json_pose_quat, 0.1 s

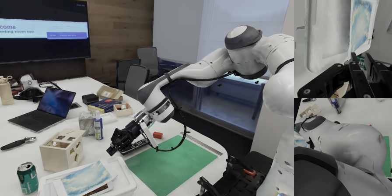R 567 242 171, 6 85 -52, 3 52 85, 18. Camera -35 570 662, 71 -62 -34, -65 -76 2
{"arm": {"position": [0.567, 0.242, 0.171], "rotation": [0.019, 0.028, 0.871, 0.490], "gripper": 0.018}}

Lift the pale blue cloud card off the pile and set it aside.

{"arm": {"position": [0.563, 0.246, 0.164], "rotation": [0.019, 0.034, 0.874, 0.484], "gripper": 0.019}}
